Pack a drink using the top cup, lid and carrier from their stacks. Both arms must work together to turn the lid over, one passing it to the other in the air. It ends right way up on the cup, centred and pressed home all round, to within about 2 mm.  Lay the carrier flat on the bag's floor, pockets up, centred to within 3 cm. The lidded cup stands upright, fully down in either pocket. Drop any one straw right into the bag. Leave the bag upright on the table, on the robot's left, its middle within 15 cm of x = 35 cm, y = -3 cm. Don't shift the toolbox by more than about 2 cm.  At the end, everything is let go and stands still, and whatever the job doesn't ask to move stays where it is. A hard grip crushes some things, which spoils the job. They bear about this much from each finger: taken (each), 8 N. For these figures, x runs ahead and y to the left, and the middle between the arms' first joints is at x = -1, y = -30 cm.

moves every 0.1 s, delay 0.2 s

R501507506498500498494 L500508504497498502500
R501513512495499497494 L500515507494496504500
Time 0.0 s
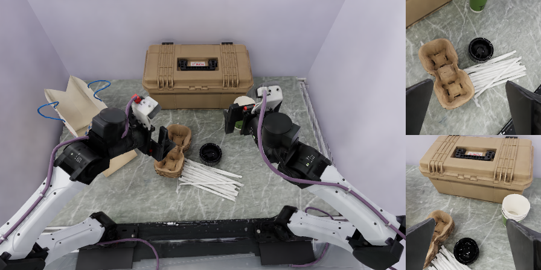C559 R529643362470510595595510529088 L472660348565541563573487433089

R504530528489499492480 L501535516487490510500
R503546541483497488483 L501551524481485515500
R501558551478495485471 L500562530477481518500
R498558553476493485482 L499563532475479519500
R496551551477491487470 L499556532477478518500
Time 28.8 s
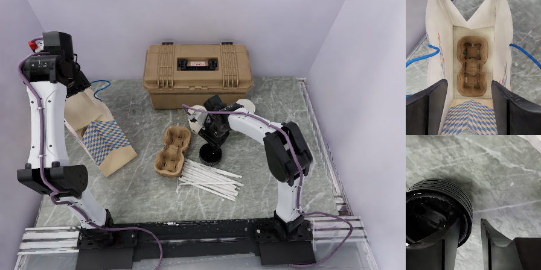C559 R515727378469594518552501585027 L398653381454571553575499566054

L500504502
L500504503
L500504502
L500504502
L500502501
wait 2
R500499500500500500481
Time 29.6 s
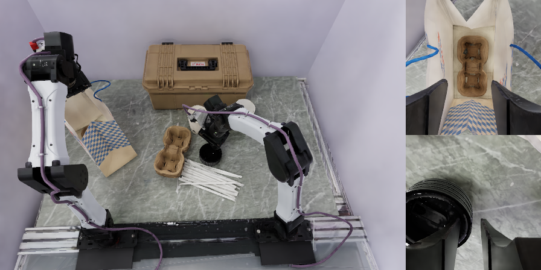C559 R515727378469593518552501585027 L398654382454572553575499566054

R500498500500500500481
R500499500500500500486
hold
hold
hold
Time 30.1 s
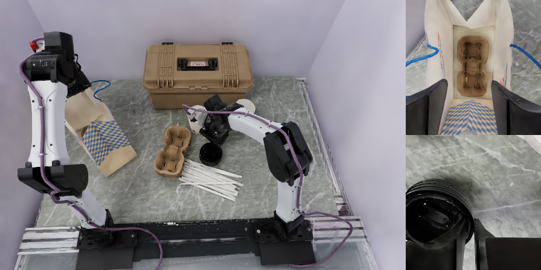C559 R515727378469593518552501585010 L398654382454572553575499566054

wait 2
R500499500 L505499499503501496500
R500498500 L510496498505501492500
R500495501 L522489496513502481509
R499492502 L533477493521502472509
R499485503 L548473492526504464513
R498480503 L559470495529505461507
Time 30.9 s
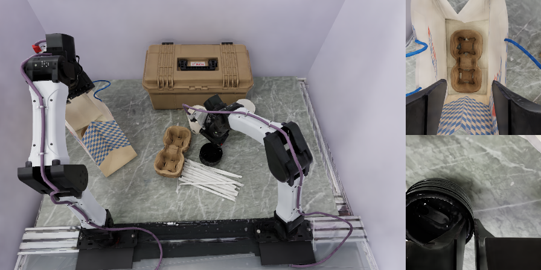C559 R515726378469594517552502585010 L403657382465576555575488565062

R500473501 L573477503527512461510
R501467499 L582484511524518462506
R501459496503501504500 L592490518521523463509
R500451494506502507500 L598491520521525464505
R496446492513505519500 L598486516521526464508
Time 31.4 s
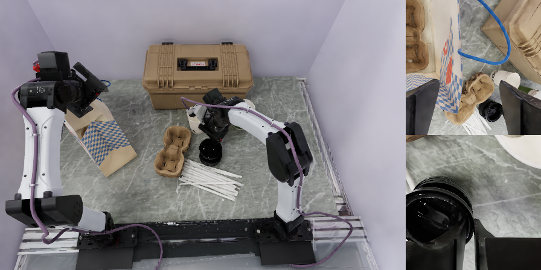C559 R514718379469593517552501585010 L425656379502568573565443551075

R492445491519508529500 L595479511523525464505
R488450491523511537500 L590466505522527461506
R482451497526512541500 L587458499520529458500
R473447507529511544500 L583451492518531457500
R469442512530511545500 L580450486516532457500
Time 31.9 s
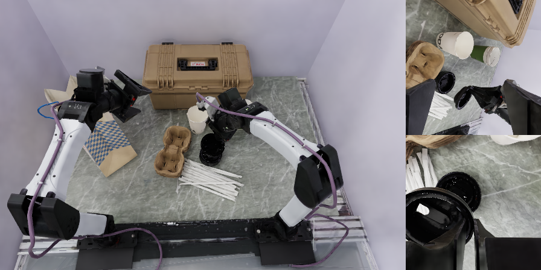C559 R516699372447576538559500581010 L457663384548548574545415526085

R465433517530506545500 L570454483514530461500
R463425519530501545500 L560459483512527466500
R461415524531494544500 L542465486510521474500
R463411525531490542500 L530468487510516480500
R475410524529482541500 L516472489509511487500
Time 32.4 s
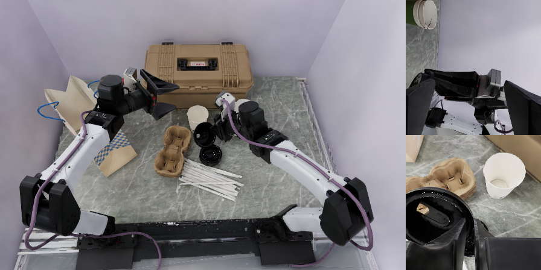C559 R507681375425529560564506577010 L482655381581513558510401509085

R488416524526476538500 L509479491507507492500
R499426519523473533500 L505486493506505496500
R502427511523472529500 L504491494504504497500
R499436497521476523500 L504494494504504498500
R498447489518480517500 L504495495503504499500
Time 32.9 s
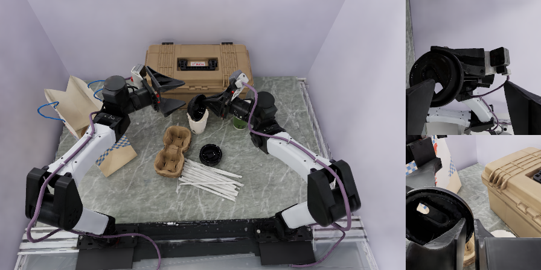C559 R504659389412483545544511589010 L485650380585502553500400504085

R498464486513487511500 L504497495503503500500
R499476489509492507500 L503499497
R500487495505497505500
R501493499503499503500
R501495502502500503500
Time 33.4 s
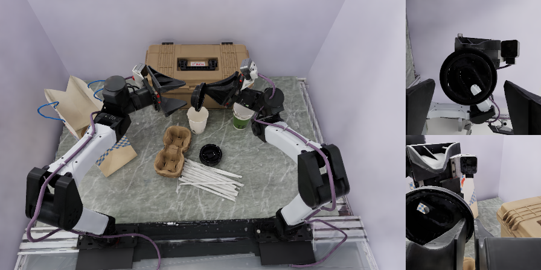C559 R503647386409467526527503596010 L486648379586499550498400502085

R501496503
R501497503
R501498503
R501498502
R501498502
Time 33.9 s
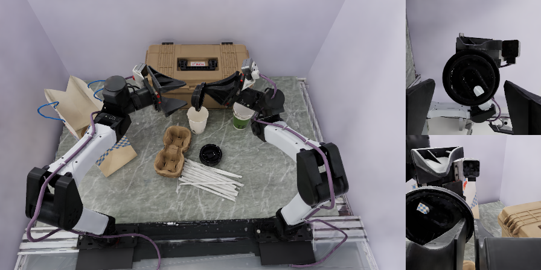C559 R503646386410464525526502597010 L486649379586499550499400501085

hold
R500500502
R500501502
R500501502
R500501502
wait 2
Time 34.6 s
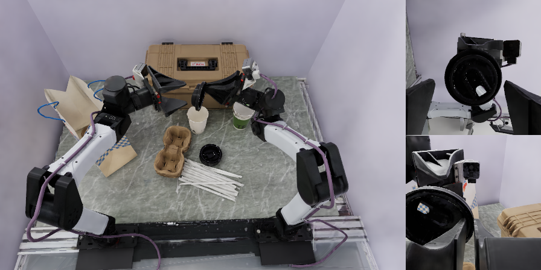C559 R503645386410464525526501597010 L486649379586499550499400500085

hold
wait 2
L502499500
L504498500
L511497498500500501500
L517495497500500502500
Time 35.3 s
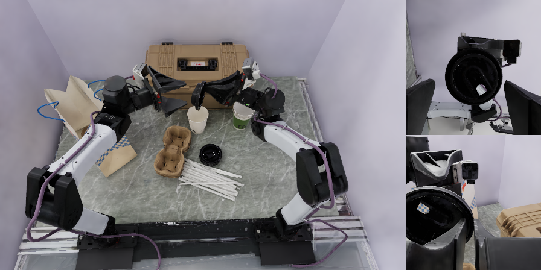C559 R503645386410463525527501596010 L487649379587499550499400500085

L518494496
L517494497
L512497499
L510498500
L507498501
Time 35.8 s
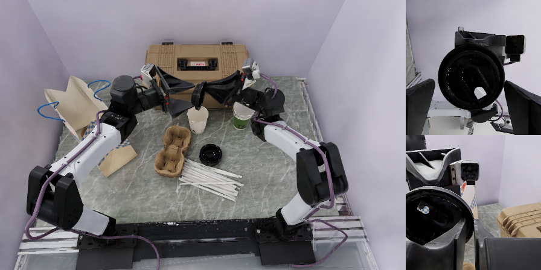C559 R503646386410464526527502596010 L493648376588501548501400501085

L505496501
L502496502
L501495502
L500495502
L500495501
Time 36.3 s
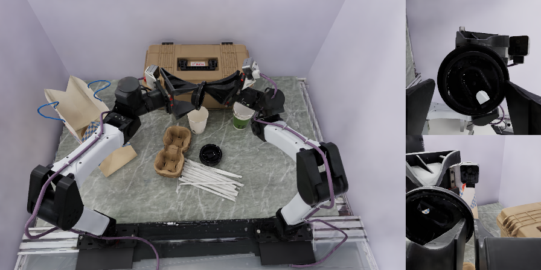C559 R503646386410464526527502596010 L495649376587502549501400501085

L500495501
L500496500
L500497500
hold
L500499499500500500484
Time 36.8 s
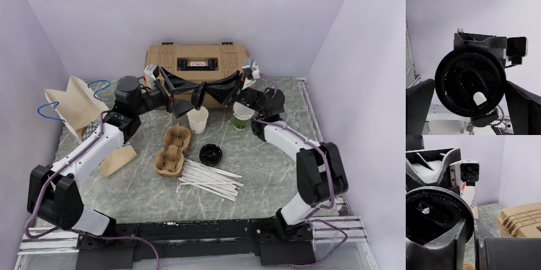C559 R503646386410464526527502596010 L495648377587501550501400501085

L500499499500500500484
L500499499501500500488
hold
hold
hold
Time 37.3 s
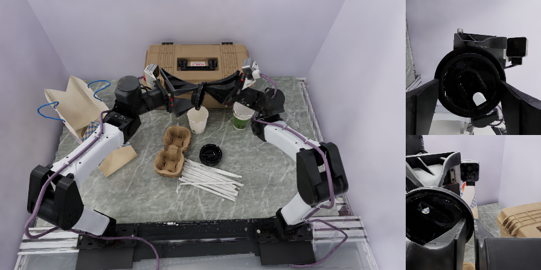C559 R503646386410464526527502596010 L495648377587501550501400501072

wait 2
R500500500500500500514
R500500500500500500514
R504500498500500500511
R509500497
R520498492500502500500 L496499501
R531495487500504501500 L493499502
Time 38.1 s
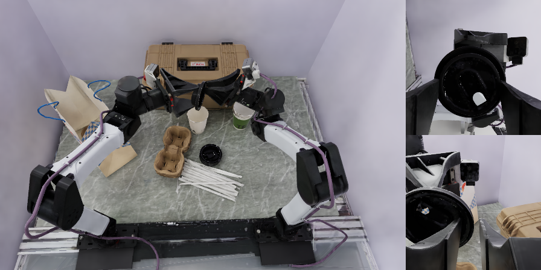C559 R503646386410464526527502596023 L496648377587501550501400500072

R539481475500515504514 L489502504502500502500
R541463466501526508514 L486506506503500505500
R551458473499534504520 L498521505510499516500
R564464491496538499511 L513535503516498526500
R573494513487539492515 L521545503521497534500
